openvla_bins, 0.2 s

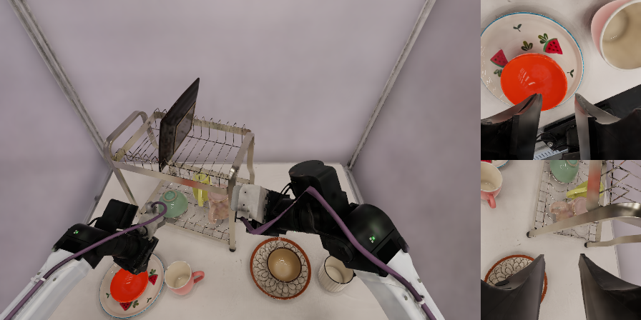R 28 117 541, -75 6 66, 15 -96 25, 33. L -285 293 699, 19 42 89, 87 36 -35, 32. Camera 877, 0 -69 -72

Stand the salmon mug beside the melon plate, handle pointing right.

128 128 128 128 128 128 98 123 123 128 132 127 127 96
